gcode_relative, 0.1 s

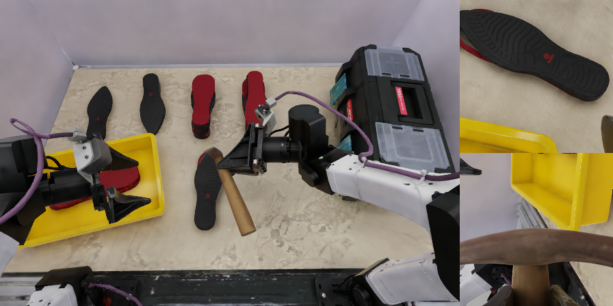R 260 2 174, 15 95 -26, 14 -28 -95, 23. L 214 182 196, 39 -85 -35, -90 -43 4, 90. Camera 0 -7 694, 49 -1 -87, -1 -100 0

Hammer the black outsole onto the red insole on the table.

T1 G91 G1 X-1.5 Y-7.4 Z-6.2 A-3.9 B-1.2 C-0.3 S0.0
T2 G91 G1 X-2.8 Y-8.8 Z-7.0 A1.3 B1.6 C2.4 S90.4
